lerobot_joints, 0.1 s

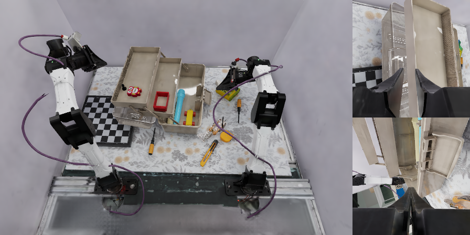R joints -6 135 124 -72 -66 8, 455 -191 172, 14 90 -42, -6 -41 -91, 0. L joints 21 112 118 -45 45 -11, 492 367 305, 78 -45 -43, -14 -81 58, 20. Camera -190 -3 947, 52 3 -86, 1 -100 -2
{"right_j1.pos": -5.5, "right_j2.pos": 135.1, "right_j3.pos": 124.1, "right_j4.pos": -71.8, "right_j5.pos": -65.6, "right_j6.pos": 8.1, "right_grip.pos": 0, "left_j1.pos": 21.3, "left_j2.pos": 111.5, "left_j3.pos": 118.3, "left_j4.pos": -45.2, "left_j5.pos": 44.5, "left_j6.pos": -10.6, "left_grip.pos": 22}

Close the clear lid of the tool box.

{"right_j1.pos": -5.5, "right_j2.pos": 135.1, "right_j3.pos": 124.1, "right_j4.pos": -71.8, "right_j5.pos": -65.6, "right_j6.pos": 8.1, "right_grip.pos": 0, "left_j1.pos": 23.2, "left_j2.pos": 118.4, "left_j3.pos": 121.8, "left_j4.pos": -42.8, "left_j5.pos": 52.1, "left_j6.pos": -13.7, "left_grip.pos": 15}
